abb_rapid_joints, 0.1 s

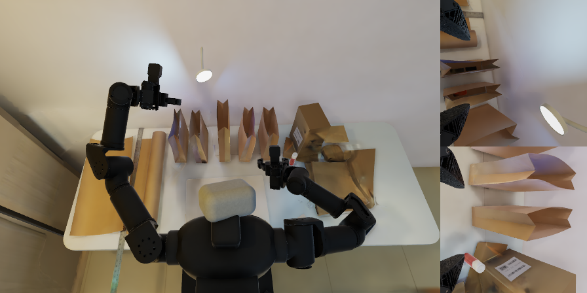R joints -26 -61 38 -131 -98 31 -72, 478 -250 243, 73 -13 -67, -7 -99 12, 92. L joints -103 36 -57 -54 129 85 61, 642 248 522, 59 -11 -80, -18 -98 0, 92. Camera -146 -1 1434, 51 1 -86, -2 -100 -3
T_ROB_R: MoveAbsJ [-25.6,-61.2,37.7,-131.3,-97.6,30.9,-71.9], vmax, fine, tool0;
T_ROB_R: g_MoveTo 92.4;
T_ROB_L: MoveAbsJ [-103.0,35.6,-57.3,-53.6,129.1,84.6,60.5], vmax, fine, tool0;
T_ROB_L: g_MoveTo 92.4;

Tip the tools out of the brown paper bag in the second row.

T_ROB_R: MoveAbsJ [-24.8,-58.2,42.8,-122.2,-90.6,22.3,-65.6], vmax, fine, tool0;
